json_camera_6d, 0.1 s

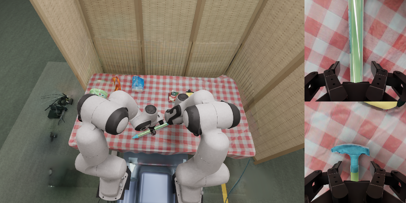R 192 144 1303, -1 52 85, 40 78 -48, 55. L -12 214 1253, -1 51 86, 40 79 -46, 62. Camera 1214, 1 -52 -85
{"right": {"position": [0.192, 0.144, 1.303], "rotation": [0.917, -0.337, 0.215, 0.400, 0.782, -0.478], "gripper": 0.055}, "left": {"position": [-0.012, 0.214, 1.253], "rotation": [0.914, -0.343, 0.214, 0.405, 0.788, -0.465], "gripper": 0.062}}

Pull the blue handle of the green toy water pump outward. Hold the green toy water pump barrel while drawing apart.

{"right": {"position": [0.191, 0.144, 1.309], "rotation": [0.917, -0.338, 0.214, 0.400, 0.781, -0.480], "gripper": 0.055}, "left": {"position": [-0.008, 0.218, 1.261], "rotation": [0.914, -0.343, 0.219, 0.407, 0.780, -0.475], "gripper": 0.062}}
